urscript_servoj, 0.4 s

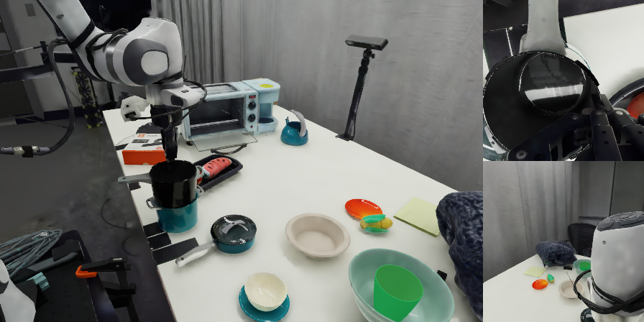R joints 34 3 -1 -144 -1 144 42, 375 247 146, -6 -3 -100, 14 99 -4, 4. Camera 237 -435 519, 40 78 -47, 89 -45 0
servoj([0.6017, 0.0573, -0.0217, -2.5107, -0.0131, 2.5178, 0.7377])
rq_move(244)

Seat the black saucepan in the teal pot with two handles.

servoj([0.6000, 0.0533, -0.0232, -2.5130, 0.0011, 2.5164, 0.7230])
rq_move(186)
